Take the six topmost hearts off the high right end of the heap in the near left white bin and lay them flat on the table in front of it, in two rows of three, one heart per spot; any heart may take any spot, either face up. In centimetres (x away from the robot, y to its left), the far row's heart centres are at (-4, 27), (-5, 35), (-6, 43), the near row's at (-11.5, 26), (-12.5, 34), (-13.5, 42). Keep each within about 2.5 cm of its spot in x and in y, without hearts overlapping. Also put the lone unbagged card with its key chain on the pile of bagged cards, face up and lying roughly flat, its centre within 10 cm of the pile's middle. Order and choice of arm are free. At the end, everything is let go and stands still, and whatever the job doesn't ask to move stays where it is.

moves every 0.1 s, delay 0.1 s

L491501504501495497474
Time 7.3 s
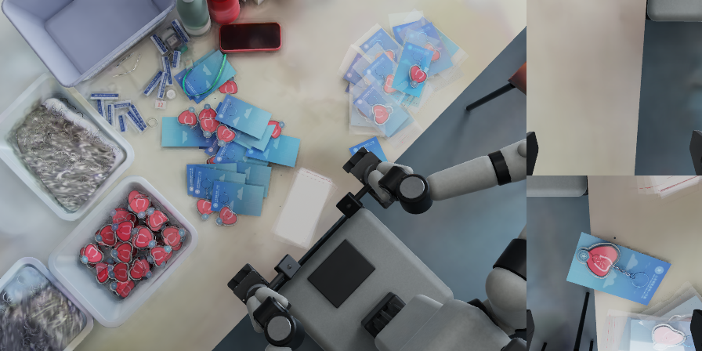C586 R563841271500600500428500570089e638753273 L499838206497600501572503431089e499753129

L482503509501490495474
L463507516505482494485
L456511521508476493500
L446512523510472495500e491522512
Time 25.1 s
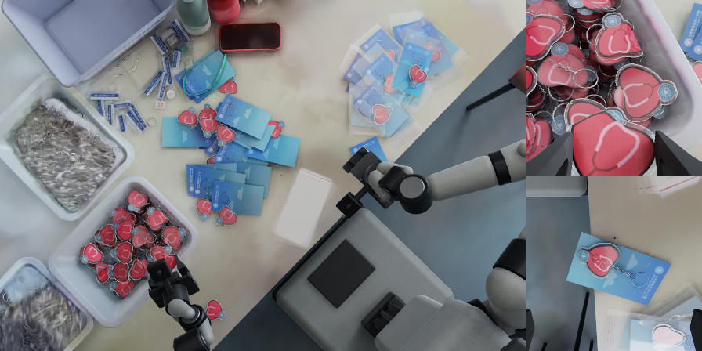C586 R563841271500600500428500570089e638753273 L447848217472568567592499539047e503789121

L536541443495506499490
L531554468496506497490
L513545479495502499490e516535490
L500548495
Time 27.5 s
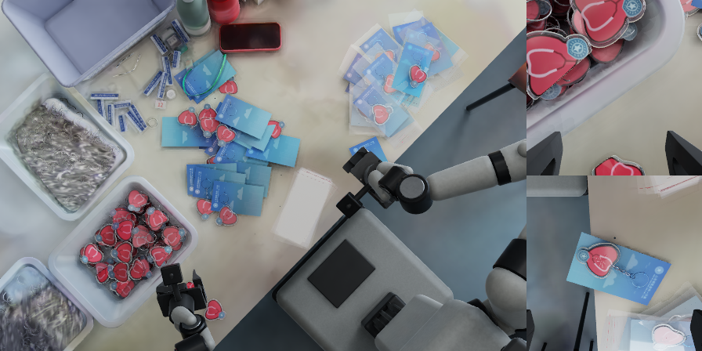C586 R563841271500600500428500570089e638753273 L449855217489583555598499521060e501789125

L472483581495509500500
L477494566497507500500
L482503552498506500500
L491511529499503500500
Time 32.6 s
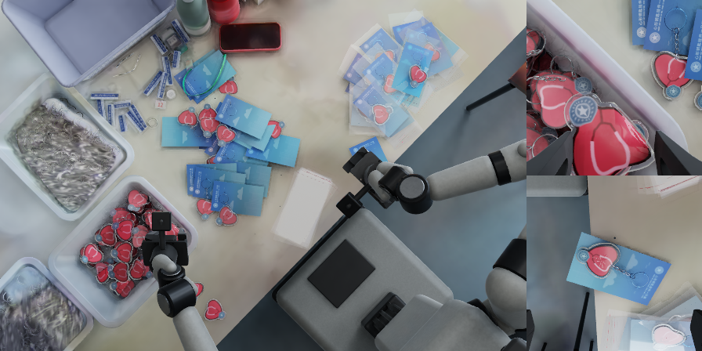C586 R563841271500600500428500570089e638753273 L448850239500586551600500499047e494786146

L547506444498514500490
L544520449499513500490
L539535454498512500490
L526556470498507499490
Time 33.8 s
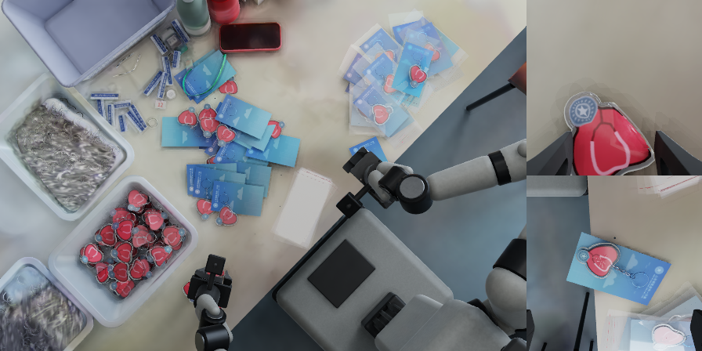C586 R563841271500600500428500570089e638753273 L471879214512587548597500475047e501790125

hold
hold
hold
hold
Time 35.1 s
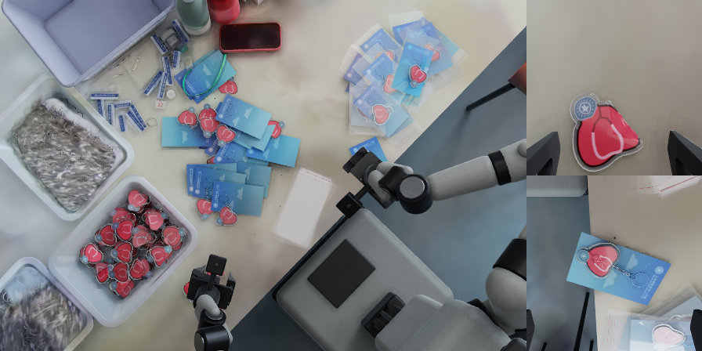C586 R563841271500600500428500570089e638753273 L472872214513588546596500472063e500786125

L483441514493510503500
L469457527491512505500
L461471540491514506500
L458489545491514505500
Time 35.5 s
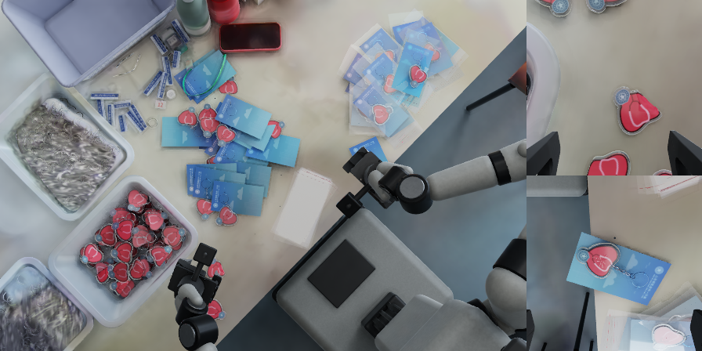C586 R563841271500600500428500570089e638753273 L462853220514594532591500458063e496778131

L462497547492515504500
L473506539495510503500
L485511530499506502500
L494512517500503501500
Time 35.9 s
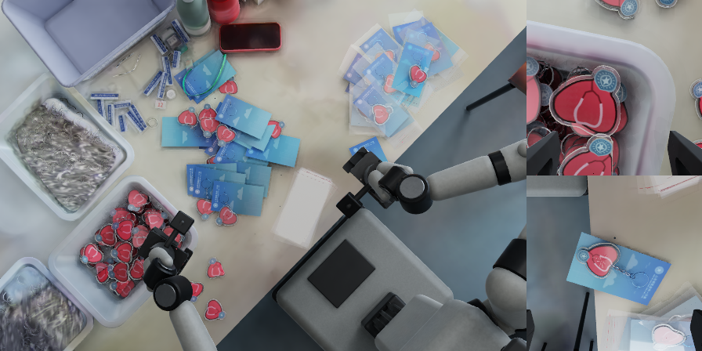C586 R563841271500600500428500570089e638753273 L447854234513597520583500444063e493784153

L497512506
L499504503
L499500502
L499498502
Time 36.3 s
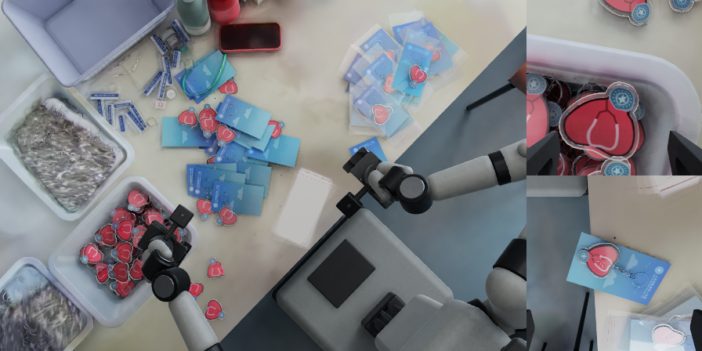C586 R563841271500600500428500570089e638753273 L446858236513597519582500443063e494786158

L498498501
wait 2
L498507502
L497515503
L497515504
L499512504
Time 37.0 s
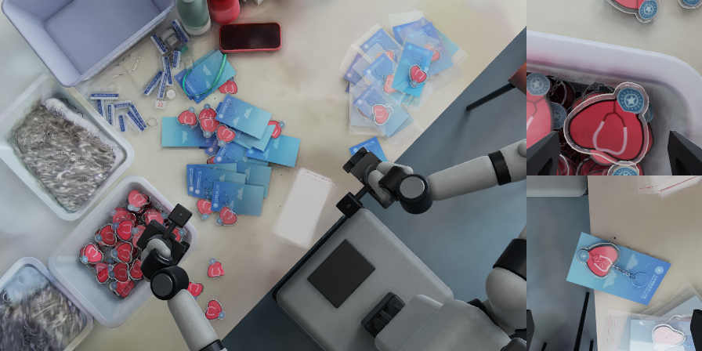C586 R563841271500600500428500570089e638753273 L445861237513597519582500443063e494787160

L499509503
L499509502
L500506501
L501503500
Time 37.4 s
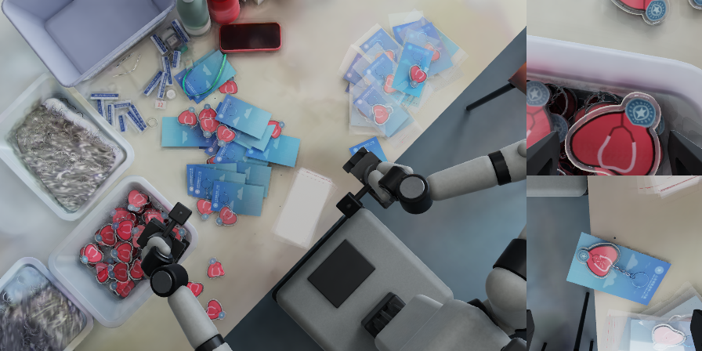C586 R563841271500600500428500570089e638753273 L444864238513597519582500443063e495788163

L501503500
L501503500
L501502500
L500502500
L500502500
L501502500
L501502500
L500501500500500500475
L500501499500500500475
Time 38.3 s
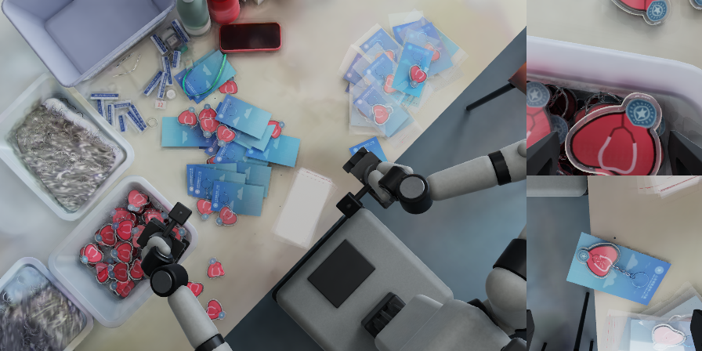C586 R563841271500600500428500570089e638753273 L444864238513597520582500443059e495789163

L500501499500500500485
L501500499500500499492
L501497500500500499492
L501493499500500499492
L501479499
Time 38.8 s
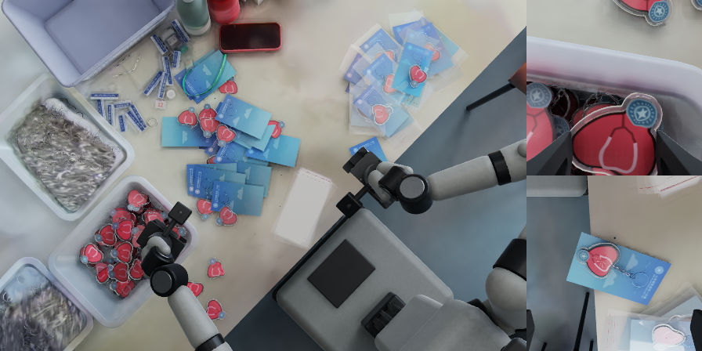C586 R563841271500600500428500570089e638753273 L444864238513597520582501443048e495788163

L501464499
L505466494
L509472490
L507488490
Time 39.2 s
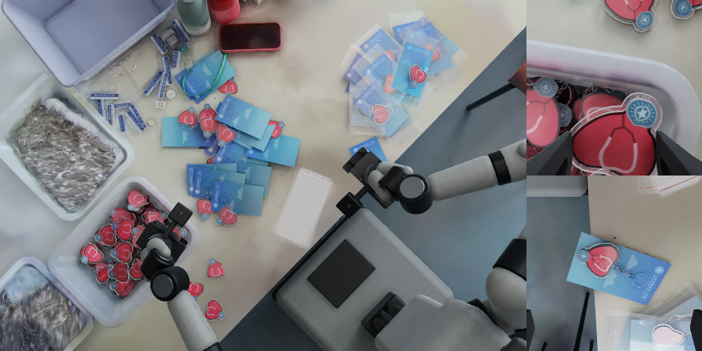C586 R563841271500600500428500570089e638753273 L446854237513597521582501443048e493785158

L502498492
L500500497
hold
L500498500
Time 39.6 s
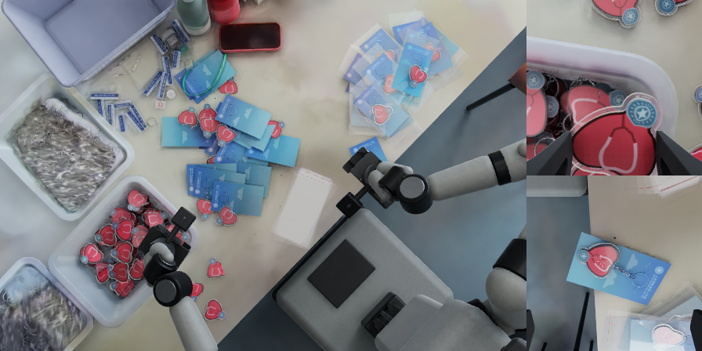C586 R563841271500600500428500570089e638753273 L448853235513597520582501443048e493783154

L500498500
L500498501
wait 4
L507499493500497500490
L515499486500494500490
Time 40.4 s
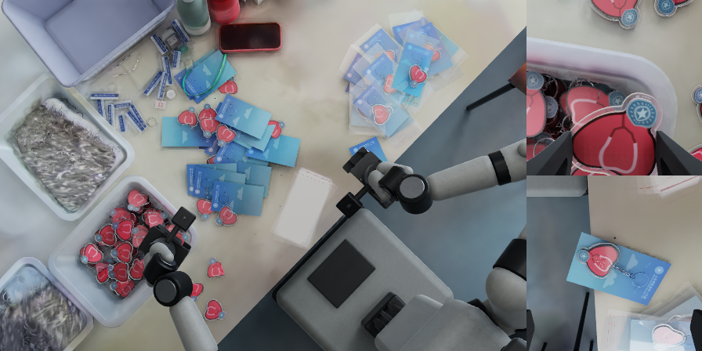C586 R563841271500600500428500570089e638753273 L448852235514597520583500444048e493783153

L529501471500489501490
L539506457499485500490
L545514448498483500490
L543518447498481500490
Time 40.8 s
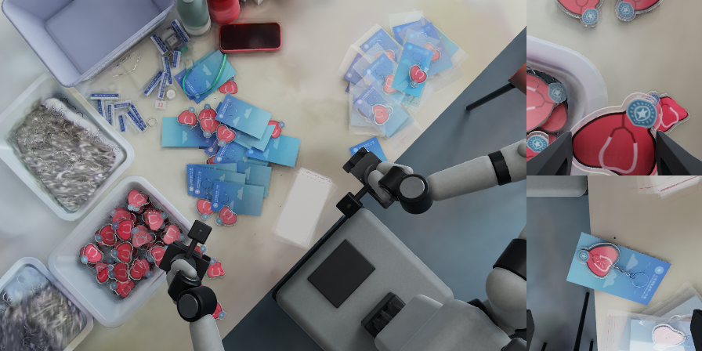C586 R563841271500600500428500570089e638753273 L461852225510597523591501458048e494780139

L542528451498482500490
L540535455498484500490
L533549464498488499490
L526557472499492499490
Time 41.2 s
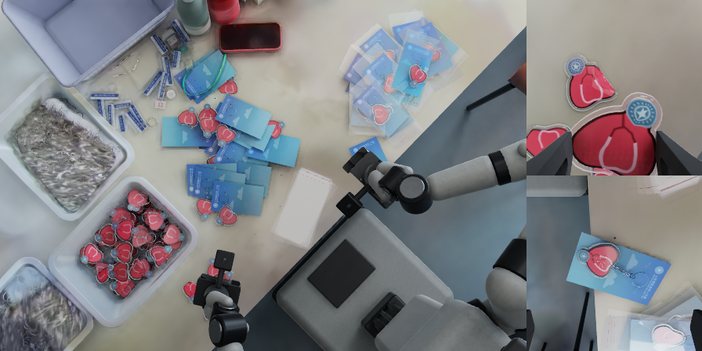C586 R563841271500600500428500570089e638753273 L479865206504597523598500482048e499782124

L513547485500495500490e508520497
L506534495e505516503
L499516503
L495506505
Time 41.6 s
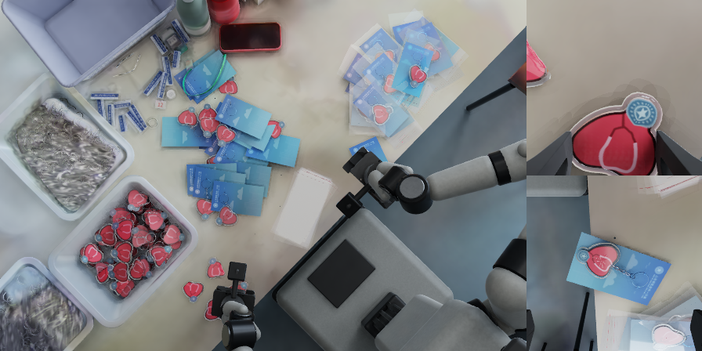C586 R563841271500600500428500570089e638753273 L484879201505597522599498487048e502788122

L498503502
L497502501
L498501501
L498501501
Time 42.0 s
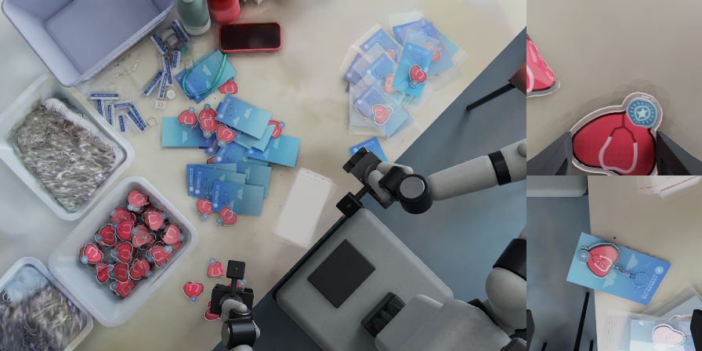C586 R563841271500600500428500570089e638753273 L483880202504597523599499487048e502789123

L498501501
L498501501
L498501501
hold
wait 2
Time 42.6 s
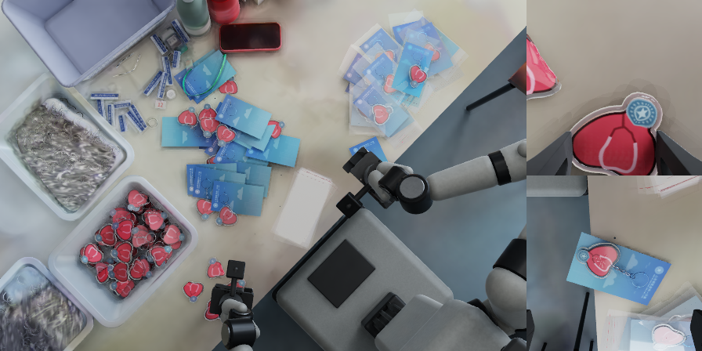C586 R563841271500600500428500570089e638753273 L483880202503597523599500487048e502789123

hold
L499499500500500500518
L500498500500500500518
L499488500500498500514
L499479501
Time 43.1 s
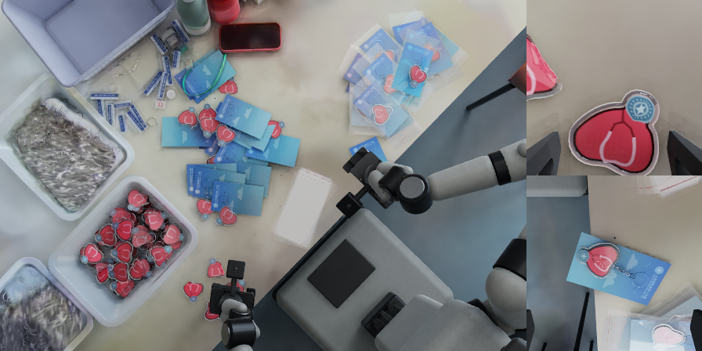C586 R563841271500600500428500570089e638753273 L483880203503597524599500487063e502788123

L494458503499494500500
L488443505499491500500
L470438517500487502500
L459446522500485501500
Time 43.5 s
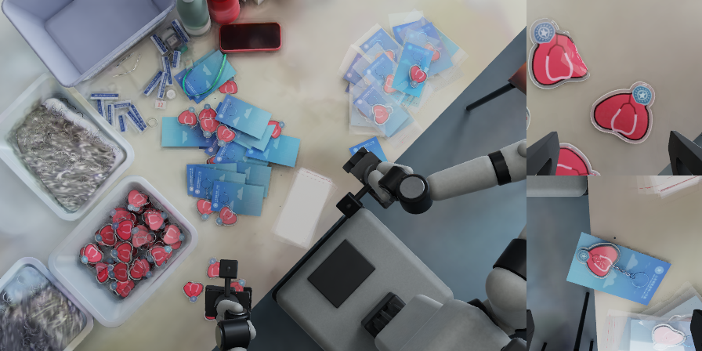C586 R563841271500600500428500570089e638753273 L479863204501597523600500498064e500783123

L450467531501484500500e486504536
L444481537501485499500e485505548
L443491540501486499500
L444493543502486499500
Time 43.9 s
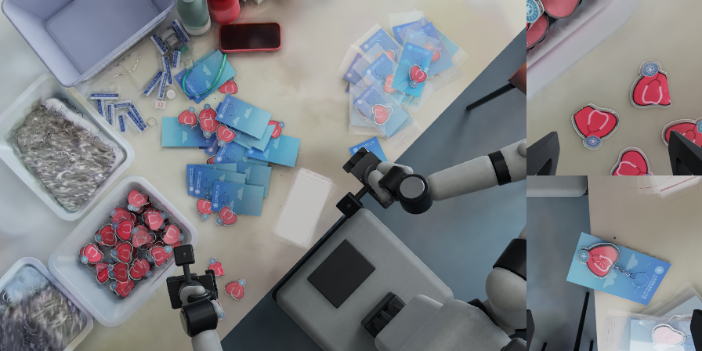C586 R563841271500600500428500570089e638753273 L456853214494597522598501521064e495783137

L457502537501490499500
L469511530501494499500
L487513521
L498512511
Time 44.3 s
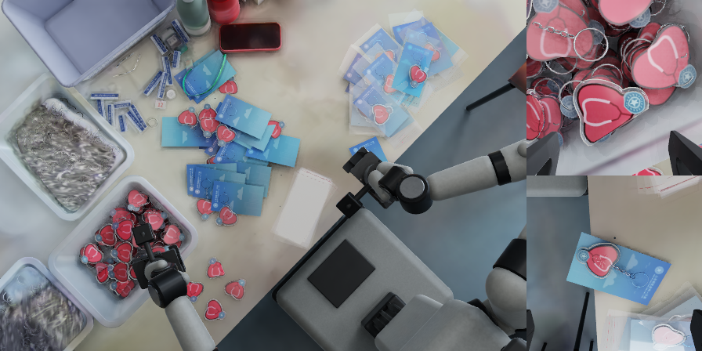C586 R563841271500600500428500570089e638753273 L438855226490597522594502535064e493784156

L503506505
L501502501
L502500501
L502499501
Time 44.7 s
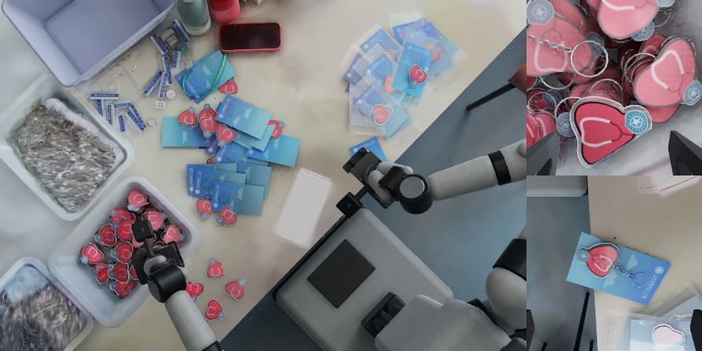C586 R563841271500600500428500570089e638753273 L438858227491597522594501535064e493785159

L502499501
L502500501
hold
hold
hold
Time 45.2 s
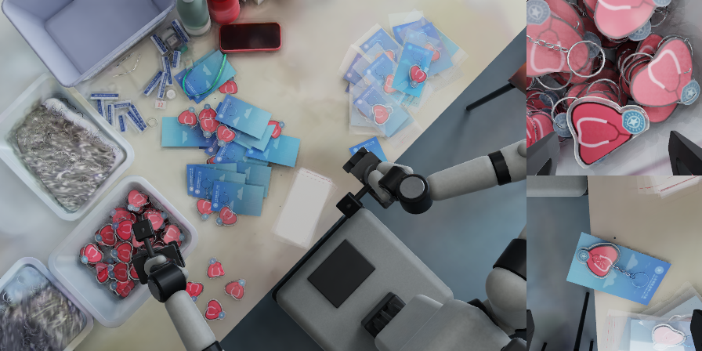C586 R563841271500600500428500570089e638753273 L438858227491597522594501535064e494786159

hold
L500507499500495500500
L501515498500490500500
L501518498500492499500
L504520499499497498500
L501513500
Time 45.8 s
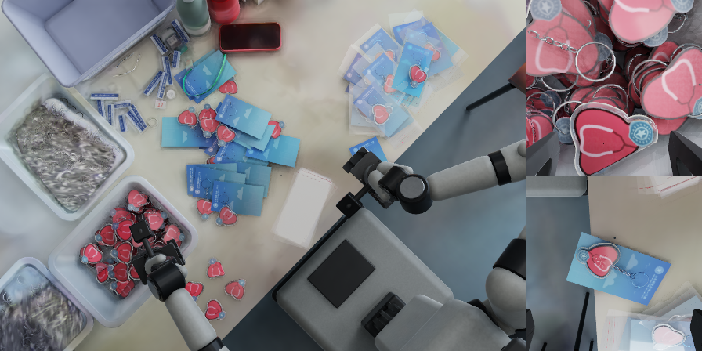C586 R563841271500600500428500570089e638753273 L437863227489597521590501543064e495789161

L501509502
L501506501
L501504499
L501503499
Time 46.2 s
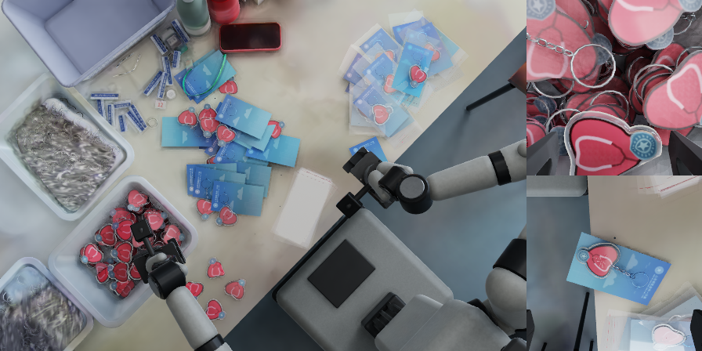C586 R563841271500600500428500570089e638753273 L437864228489597521590501543064e495790162

L501503499
L501503499
L501503499
L501503499
L501503499
L501502499500500499476
L501502499500500499476
L502502500500500499486
